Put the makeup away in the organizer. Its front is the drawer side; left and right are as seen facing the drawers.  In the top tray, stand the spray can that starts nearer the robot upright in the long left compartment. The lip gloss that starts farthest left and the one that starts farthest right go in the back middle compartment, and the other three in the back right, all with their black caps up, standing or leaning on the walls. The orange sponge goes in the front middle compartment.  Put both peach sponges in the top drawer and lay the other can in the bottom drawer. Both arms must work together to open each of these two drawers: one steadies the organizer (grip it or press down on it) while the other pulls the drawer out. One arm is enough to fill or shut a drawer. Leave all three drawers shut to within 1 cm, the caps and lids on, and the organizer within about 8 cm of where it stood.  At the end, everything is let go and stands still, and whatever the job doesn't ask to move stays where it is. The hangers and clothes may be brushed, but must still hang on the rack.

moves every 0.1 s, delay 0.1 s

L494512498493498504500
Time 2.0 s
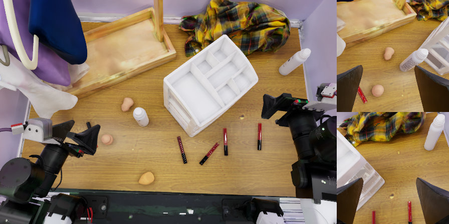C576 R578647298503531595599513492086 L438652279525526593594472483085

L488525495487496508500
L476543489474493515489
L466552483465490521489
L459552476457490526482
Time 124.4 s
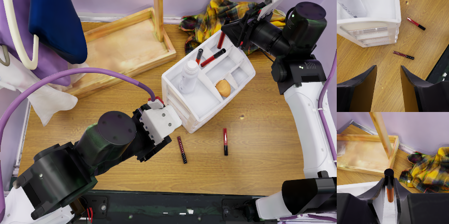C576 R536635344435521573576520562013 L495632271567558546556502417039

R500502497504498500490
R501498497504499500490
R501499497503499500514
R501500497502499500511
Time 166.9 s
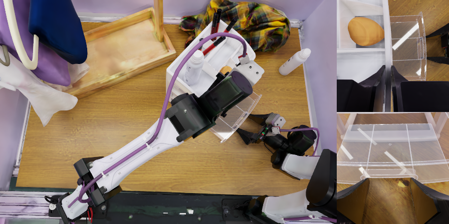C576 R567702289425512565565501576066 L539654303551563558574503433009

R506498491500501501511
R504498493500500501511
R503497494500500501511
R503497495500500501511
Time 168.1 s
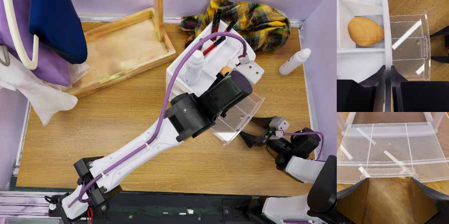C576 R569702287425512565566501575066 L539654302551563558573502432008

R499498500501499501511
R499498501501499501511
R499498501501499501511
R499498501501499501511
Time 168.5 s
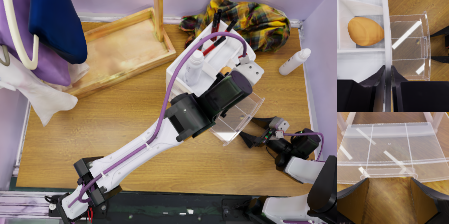C576 R569702287426512566566502575066 L539654302551564557573502432008

R499498501501499501511
R499498500501499501511
R499498500501499500511
R499498500501499500511
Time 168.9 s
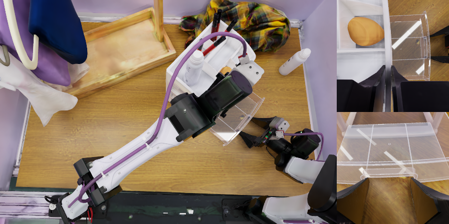C576 R569702287426512566566502575066 L539654302551564557573502432008

R499498500501499500511
R499498500501499500496 L500498500500499500524
R499498500 L499496499500500500524
R502502495498501500500 L497490498501500499522
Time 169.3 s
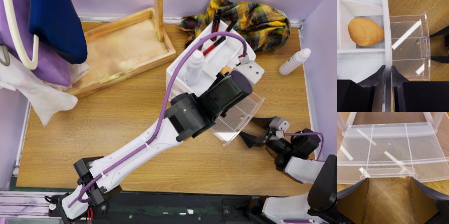C576 R568702287425511565566503575064 L540651303553561559573501432030

R506506490496503499500 L493495495500500501500
R521502492496511495500 L484489486498500502500
R533497496497518490500 L477477479498501501500
R549492510498525484500 L459476466494501506500
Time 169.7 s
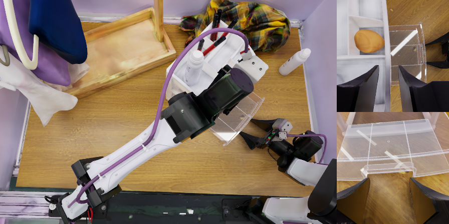C576 R573700286430513570571503570063 L540645303556557560573500432032

R560491521498530480500 L445484454490502512500
R571488535496536483507 L430496443484503518505
R582483545495542488507 L420510435480503523505
R585470557498543495508 L422518437479503523505
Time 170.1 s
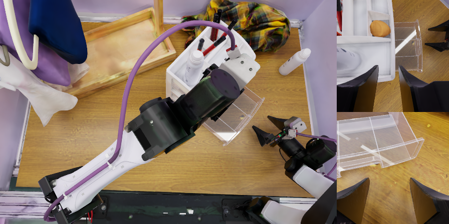C576 R588696292454523586587493549070 L525630293556558559573500431036

R583459562502544501500 L427521441480502522500
R574457568505540507505 L443523454483502518500
R565459571508536511500 L458525465486501516500
R546473572507526509500 L471529476487501514500
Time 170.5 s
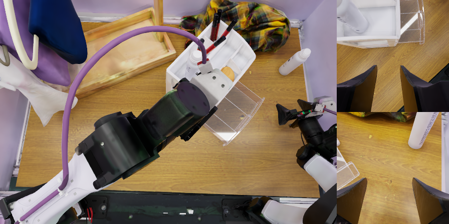C576 R609685311485520597599497516075 L510626281552567553571501430038

R533483570507519506500 L480530482489501513500
R520493555505512502500 L484530485489500512500
R512497542504509500500 L486529486490501511500
R510495524503507498500 L486528487491500511500
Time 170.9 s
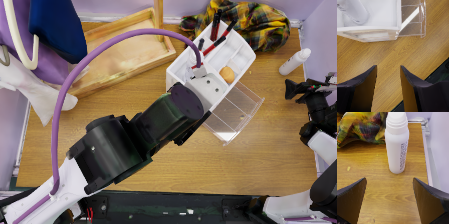C576 R615684328492516598600505507075 L508627280550569552571501430038

R510491515504506496500 L487527488491500510500
R511489510504506495500 L488523489492500509500
R510490509504506494500 L490514491494500506500
R510490509503505494500 L493508494496500504500
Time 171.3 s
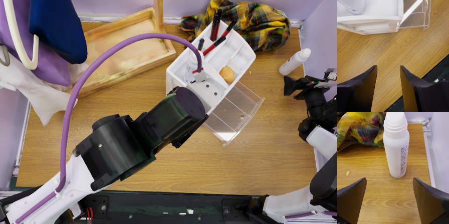C576 R615685330493516598600506506075 L506633277545576547570503429038

R509490509503505495500 L496504496
R508492508503504495500 L498502499
R505495505502503496500
R503500502501502497500 L502499501
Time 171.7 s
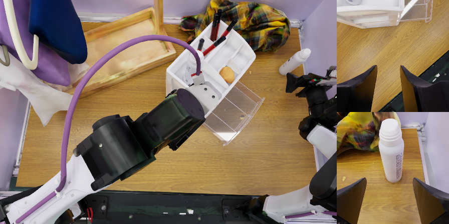C576 R617682332498514599600503502075 L504634276543578545570503429038

R502501500 L502499501
L502499501
L502499502
L502499502
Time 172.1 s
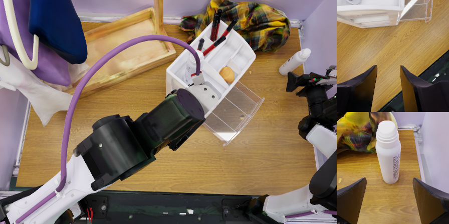C576 R617682332499513599600501501075 L504634276543578545570503429038

L502499502
L502499502
L502499501
L502499501
R500503507499501501500 L502499502
R501505515 L502499502
R500508532 L502499502
R498508545 L502499501
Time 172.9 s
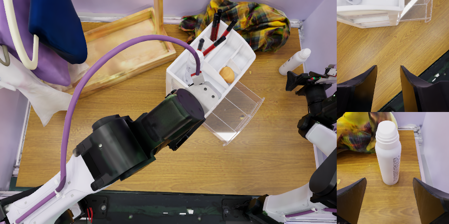C576 R617683336499513599600501501075 L504634276543578546570502429038

R498507542499500501500 L501501501
R498507532 L501501501
R500506514498501502500
R503505505498502502500
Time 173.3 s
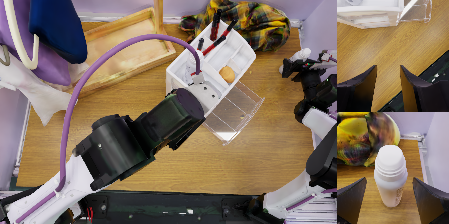C576 R616685348497512599600499503075 L504634276543578546570502429038

R502504501498502502460
R501504500498501502460
R501503500498501502466
R501503500498501502487
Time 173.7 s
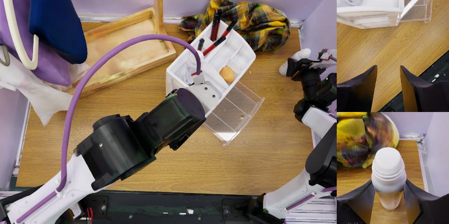C576 R617685348498512599600499502043 L505634276543578546570502429038

R501503500498501502487
R500503500498501502488
R500504500
R500503500
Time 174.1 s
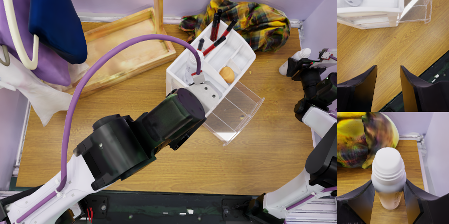C576 R617685348498512599600500502043 L505634276543578546570502429038

R500503499
R499503499
R499503499
R499503499
R499503499
R499503499
R499503499
R499503499
R499503499
R499503499
R499503499
R499502497496500502490
R498501496494500504490
R494492492487501511490
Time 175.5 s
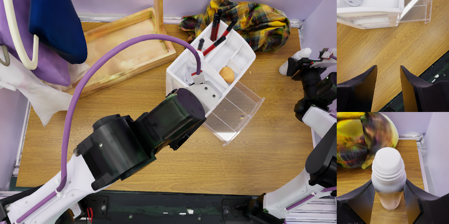C576 R617685349499513599600501501043 L505634276543578546570502429038

R490483488482503517490
R480472480475506526490
R472460476473508531490
R464452468471512532490
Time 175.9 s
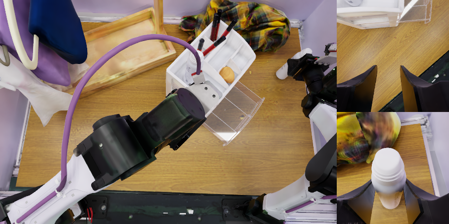C576 R613684344499537593597522492043 L505634276543578546570502429038

R460443462471514531490
R456447450469516528490
R452456441465517526490
R449472434462516522490
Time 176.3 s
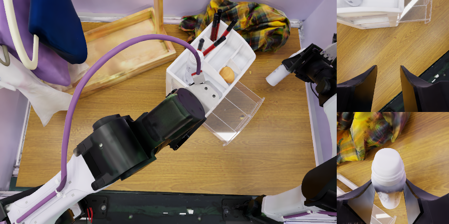C576 R600672334496564577585542469043 L505634276543578546570502429038

R447483431460514518490
R444494431460510514490
R444498434461506511490
R443504442463503508490
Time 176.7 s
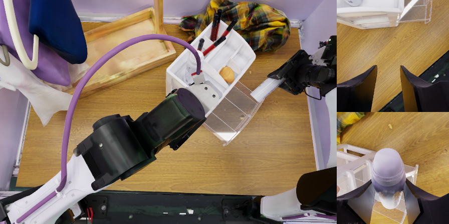C576 R582670317489589545575537445043 L505634276543578546570502429038

R443511449464500507490
R449521462470498505490
R455525472477497503490
R472520482486499502490
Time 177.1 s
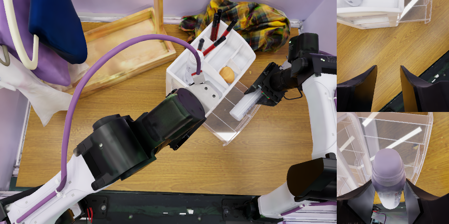C576 R564677305483598512575521438043 L505634276543578546570502429038

R485516488492500501490
R496509492496501501490
R500505495
R501501499
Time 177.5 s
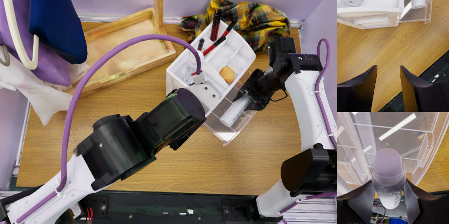C576 R560681302483598505576516437043 L505634276543578546570502429038

hold
hold
R501506504503501501490
R501510509505500501490
R501523510506500501490
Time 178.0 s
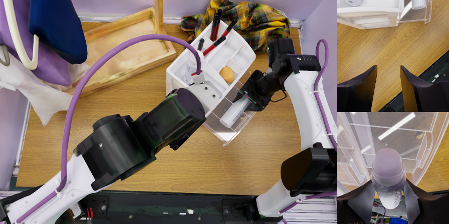C576 R560684301483599504576515437043 L505634276543578546570502429038

R501531513507500501490
R501537508505500501490
R501536506504500501490
R501529507504500501490
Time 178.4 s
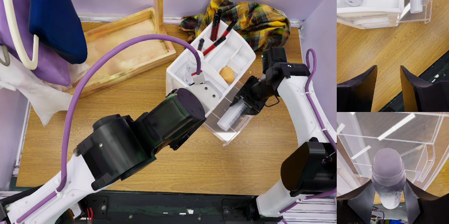C576 R560694300483599504576515437043 L505634276543578546570502429038

R501524507503500501490
R501516507503500501490
R501510506
R501505505
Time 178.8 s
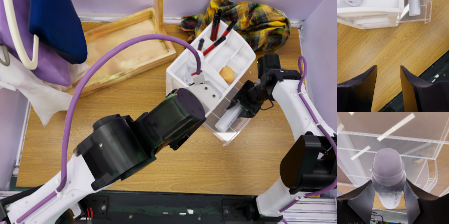C576 R560701300483599504576515437043 L505634276543578546570502429038

R501502504
R502502505502500501514
R502502505502500501512
R502501505502500500510
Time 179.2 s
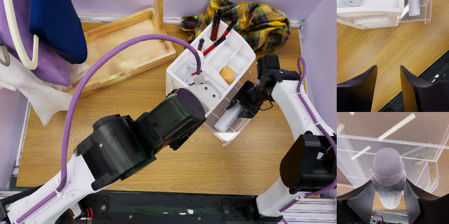C576 R560701301483598504576516437054 L505634276543578546570502429038

R502501504
R502501503
R501501502
hold
